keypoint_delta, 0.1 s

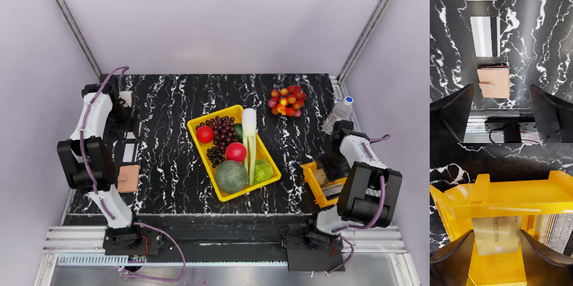R 399 910 392, 26 97 1, 25 -6 -97, 56. L -334 823 514, 1 98 18, 100 -1 1, 71. Camera 963, -1 86 50, 100 1 0

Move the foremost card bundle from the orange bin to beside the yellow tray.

R500494500502499490498500509 L500500500504500500495500500
